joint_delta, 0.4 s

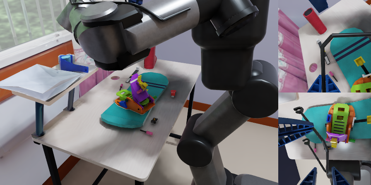R joints -103 -62 64 -101 -112 85 -14, 345 -48 402, 0 29 -96, -13 -95 -29, 20. L joints -57 58 -43 -97 -59 -55 -1, 394 0 330, -1 -87 -49, -86 26 -44, 5. Camera -64 816 601, 35 -79 -50, -91 -41 0

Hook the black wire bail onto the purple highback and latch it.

R527507521475531462510499 L500500502500500499498495
